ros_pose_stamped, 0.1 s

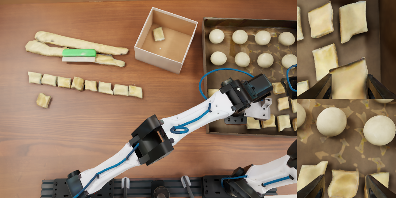R 352 -477 85, 63 9 -77, 13 -99 -1, 47. L 231 -274 78, -3 -35 -94, -99 13 -2, 37. Camera 38 27 919, 29 0 -96, -2 -100 -1
right_pose: {position: {x: 0.3517, y: -0.4770, z: 0.0852}, orientation: {x: -0.940, y: -0.061, z: -0.335, w: 0.026}}
right_gripper: {position: 0.0474}
left_pose: {position: {x: 0.2310, y: -0.2736, z: 0.0781}, orientation: {x: 0.647, y: -0.742, z: 0.124, w: 0.126}}
left_gripper: {position: 0.0365}

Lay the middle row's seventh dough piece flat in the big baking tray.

right_pose: {position: {x: 0.3517, y: -0.4771, z: 0.0852}, orientation: {x: -0.940, y: -0.061, z: -0.335, w: 0.026}}
right_gripper: {position: 0.0488}
left_pose: {position: {x: 0.2231, y: -0.2917, z: 0.0504}, orientation: {x: 0.625, y: -0.757, z: 0.117, w: 0.150}}
left_gripper: {position: 0.0353}
